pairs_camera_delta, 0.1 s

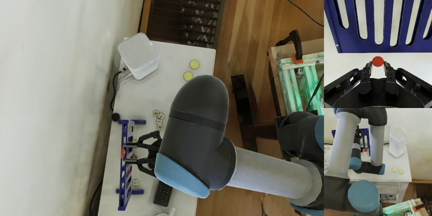R -90 127 803, -98 -4 -20, -3 100 -6, 29. Camera 1088, 0 -7 -100

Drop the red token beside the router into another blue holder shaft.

position x=-2 y=+3 z=+2 rotation rx=+0.0 ry=-0.4 rz=+0.3 grip=-29
